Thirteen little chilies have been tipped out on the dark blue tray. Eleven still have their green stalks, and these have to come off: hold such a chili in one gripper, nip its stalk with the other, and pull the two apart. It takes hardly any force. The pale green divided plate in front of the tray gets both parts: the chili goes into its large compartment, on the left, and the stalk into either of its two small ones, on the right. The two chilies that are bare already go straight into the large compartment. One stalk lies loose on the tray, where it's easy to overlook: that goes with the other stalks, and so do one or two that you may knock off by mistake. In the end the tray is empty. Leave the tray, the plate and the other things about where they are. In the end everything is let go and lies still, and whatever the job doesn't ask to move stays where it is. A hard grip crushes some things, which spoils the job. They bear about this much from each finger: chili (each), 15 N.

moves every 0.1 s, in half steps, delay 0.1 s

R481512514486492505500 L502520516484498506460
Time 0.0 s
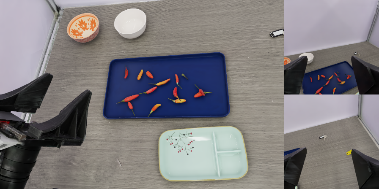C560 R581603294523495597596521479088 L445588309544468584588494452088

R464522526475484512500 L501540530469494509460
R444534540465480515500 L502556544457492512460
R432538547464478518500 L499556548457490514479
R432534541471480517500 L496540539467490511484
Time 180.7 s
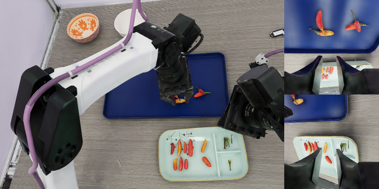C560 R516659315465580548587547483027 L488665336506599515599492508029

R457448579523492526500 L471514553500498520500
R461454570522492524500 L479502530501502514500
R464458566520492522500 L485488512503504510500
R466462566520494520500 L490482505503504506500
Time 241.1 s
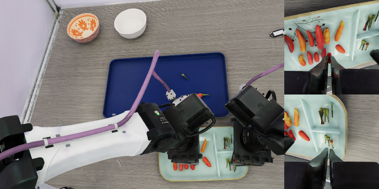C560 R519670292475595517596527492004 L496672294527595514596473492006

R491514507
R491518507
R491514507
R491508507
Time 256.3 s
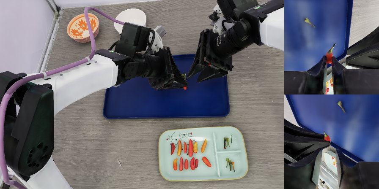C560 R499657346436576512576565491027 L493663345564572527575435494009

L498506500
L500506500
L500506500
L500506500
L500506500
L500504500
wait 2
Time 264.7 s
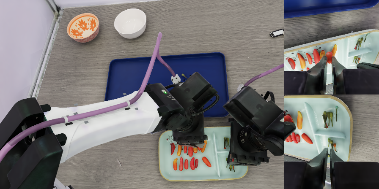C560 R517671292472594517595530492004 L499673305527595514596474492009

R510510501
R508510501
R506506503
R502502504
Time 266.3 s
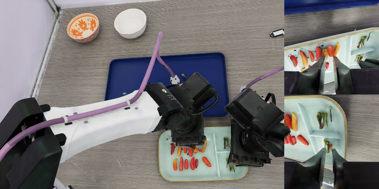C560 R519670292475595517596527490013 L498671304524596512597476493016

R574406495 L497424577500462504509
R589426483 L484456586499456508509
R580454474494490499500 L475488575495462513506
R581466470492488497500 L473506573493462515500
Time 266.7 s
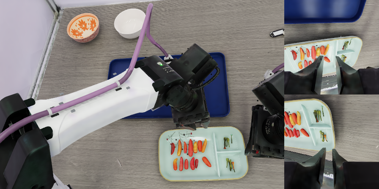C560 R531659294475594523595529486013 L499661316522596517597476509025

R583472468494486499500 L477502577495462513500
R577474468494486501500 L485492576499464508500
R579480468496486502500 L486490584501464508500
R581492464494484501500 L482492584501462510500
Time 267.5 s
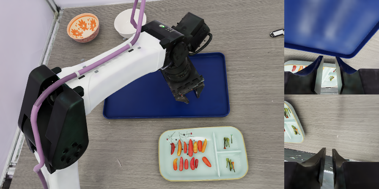C560 R554655292477595521595526485013 L496663336509598518591485538025

R494494478497488506500 L475498575499464512500
R492494481497490506500 L472500565497464512500
R492494483497492506500 L478498566497466512500
R494494484498494504500 L477498550499472510500
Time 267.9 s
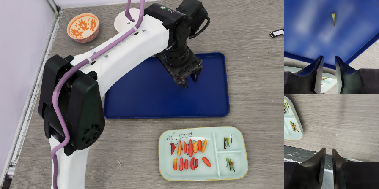C560 R553655291475595519596527489013 L496664349502598518583488554025

R497496490 L476502539499476510500
R499498494 L475506531499478508500
L481506534499480508500
L481508536501480508500
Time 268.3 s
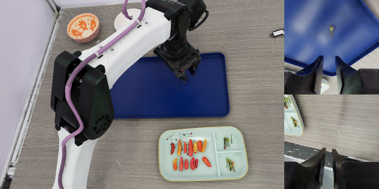C560 R553654289473595519595529491013 L494665353498599516579491561025

L481506532501482508500
L480504526501484508500
L482500526501486506500
L483500530503486506500
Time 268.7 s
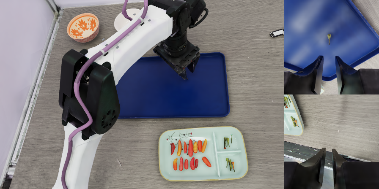C560 R553654289473595518595529491013 L494667356496599515575493566025

L482500526503486506500
L482500520501488506500
L483498516501492506500
L483496514502494504500
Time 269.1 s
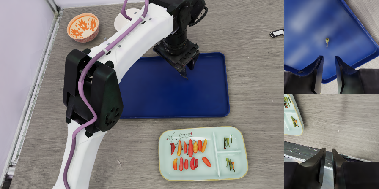C560 R553654289473595518595529491013 L494668358495599515573494568025

L483494512502494504500
L483494512502494504500
L483494512502494504500
L485494510502494504500
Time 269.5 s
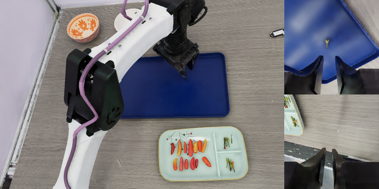C560 R553654289473595518595529491013 L493668358494599515572494569025

L491494507
L498494504
L502496502
L504498502
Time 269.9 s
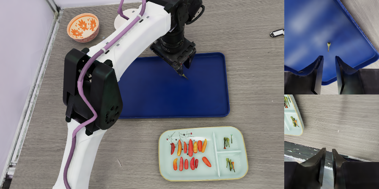C560 R553654289473595518595529491013 L491667359492598516571494570025

hold
hold
hold
L502504498
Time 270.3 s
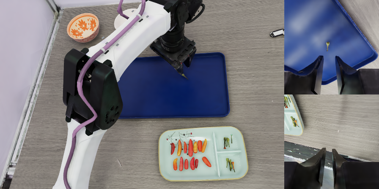C560 R553654289473595518595529491013 L491667360492598516571494570025

L502504498
L502504498
L502504498
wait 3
L500510500503506508500
L498518500506510516500
L496526502508514523500
L496528502511516529500
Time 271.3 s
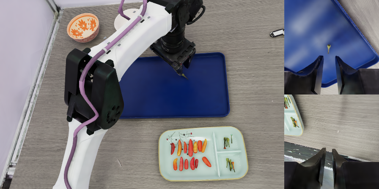C560 R553654289474595519595528491013 L490670360487598517572497570025

L498514504510516521500
L496510504510512515500
L495506507507508507500
L495510507505504506500
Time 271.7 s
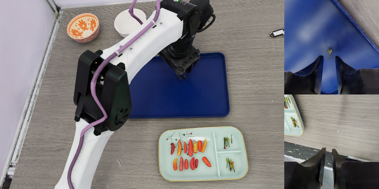C560 R553654289474595519595528491013 L491672359480596520575501566025

L494516505
L494522503
L496526500
L496526498
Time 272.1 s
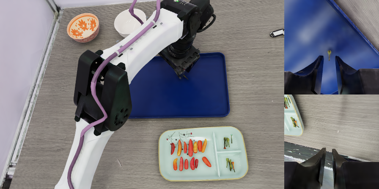C560 R553654289474595519595528491013 L491673360480596521575501566025

L496520500
L496516500
L496512500
L496512500
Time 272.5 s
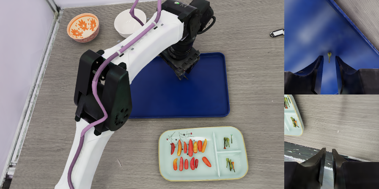C560 R553654289474595519595528491013 L491674360480596521575501566025

L496512498
L494512499
L496508498
hold
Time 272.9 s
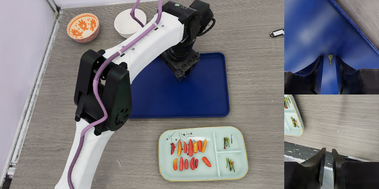C560 R553654289474595519595528491013 L490676360479595521576502565025

hold
L500500502502502500475
L500500500502500500475
L496500496500500500484
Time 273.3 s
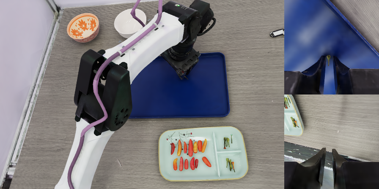C560 R553654289474595519595528491013 L491676361481595524576499565002

L491500491
L491500491
L493500489
L493476487494500505498
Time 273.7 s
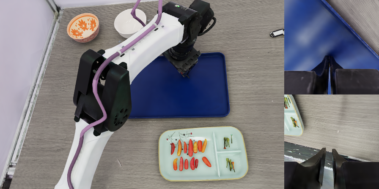C560 R553654289474595519595528491013 L491676361481595524576499565002

L494452482494500505498
L499420468
L508392457
L520406434
L528420413
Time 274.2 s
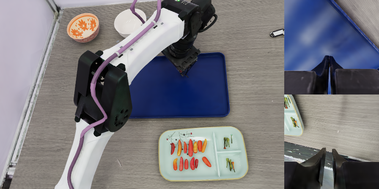C560 R553654289474595519595528491013 L491670357478595522577503563002

L527432411
L525444407502494496498
L528454413503492494498
L525462423503490494498
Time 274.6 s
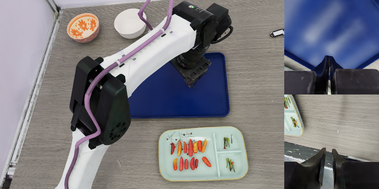C560 R553654289474595519595528491013 L496666343477595520579506561002

L531464423505492491498
L537462424507490489498
L535460428507490489498
L539460426507490489498
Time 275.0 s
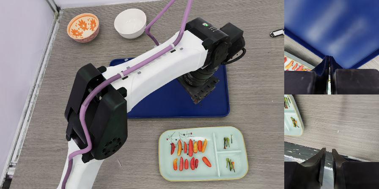C560 R553654289474595519595528491013 L500666330476595520579507561002

L539462422507490489498
L533466426505490491498
L532466420505490491498
L532464420505490491498
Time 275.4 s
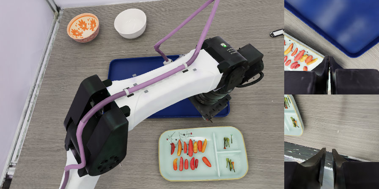C560 R553654289474595519595528491013 L505665319477595522579505561002

L525464423503490492498
L526464419503490492498
L524466415501488494498
L520468418499488494498
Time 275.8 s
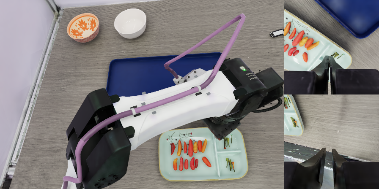C560 R553654289474595519595528491013 L511665307479595524579502561002

L517484422498490496498
L508496435498490498498
L503504445496488498498
L505504453496488496498
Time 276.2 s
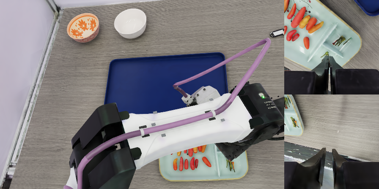C560 R553654289474595519595528491013 L513667297478594525579503561002

L509500465497490494498
L508504475495492494498
L506506483495492494498
L503508488495492494498
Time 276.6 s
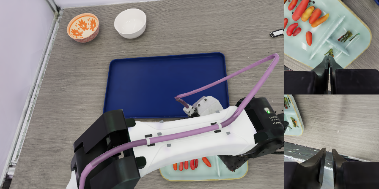C560 R553654289474595519595528491013 L514670294478594525578502562002

L503508488495492494498
L503508488495494494498
L505506489495494494498
L507504489493494495498
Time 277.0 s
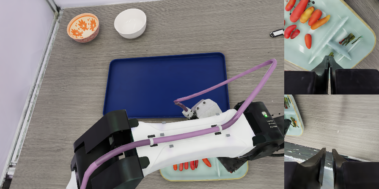C560 R553654289474595519595528491013 L513672294478594526578501563002

L507500489494494497498
L507498489494494497498
L507498489494494497498
L505498489494494497498
L505498489494494497498
L505498489494494497498
L505498489494494497498
L505498489496496496498
